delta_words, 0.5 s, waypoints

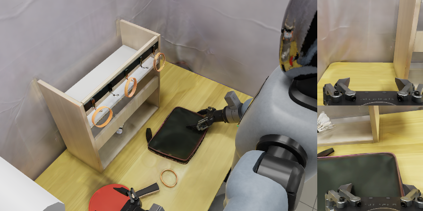R 142 987 772, -73 61 32, 49 13 86, 92. L -162 854 359, -79 35 51, 54 0 84, 85. Camera 1006, 0 75 66, 100 0 0

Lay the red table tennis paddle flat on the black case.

R left 2 up 51 near 9 tipaway 0 close 1 L right 0 tipaway 0 open 1
